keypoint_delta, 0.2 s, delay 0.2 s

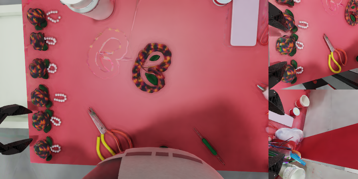R 327 616 -15, -19 59 78, 97 0 24, 92. L -397 808 -235, 55 84 -3, -5 0 -100, 77. Camera 870, -11 98 -15, 99 12 0

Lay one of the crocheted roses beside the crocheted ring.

L505512495499501503499501494
